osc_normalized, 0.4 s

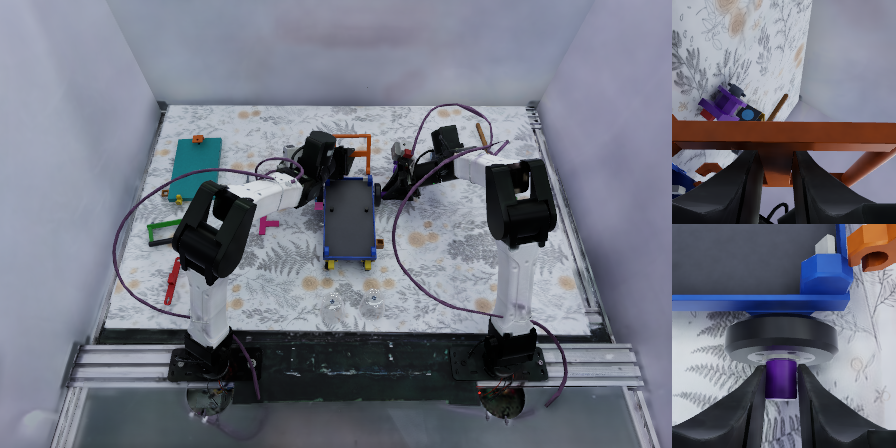R 420 -87 46, 0 93 -38, 100 -1 -1, 17. L 484 12 124, 82 -27 -51, 53 0 85, 14. Camera -194 36 937, 50 1 -86, 0 -100 -1

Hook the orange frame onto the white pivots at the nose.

[-0.001, -0.005, 0.000, 0.000, 0.000, 0.000, 1.00, -0.002, 0.006, 0.006, -0.003, -0.002, -0.001, 1.00]
